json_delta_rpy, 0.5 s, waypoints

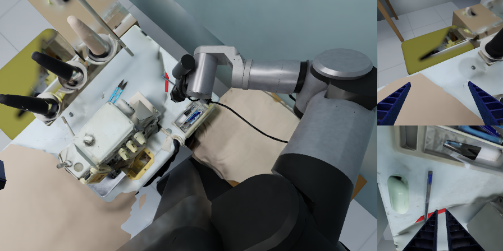R 332 -272 39, 18 17 -97, -45 89 7, 16. L 437 331 230, 78 -19 -60, -26 -97 -3, 103. Camera 169 -201 727, 2 -4 -100, -60 -80 2

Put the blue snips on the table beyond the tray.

{"right": {"position": {"x": 142.0, "y": 141.8, "z": 3.3}, "rotation": {"roll": 10.6, "pitch": 3.8, "yaw": 15.9}}}
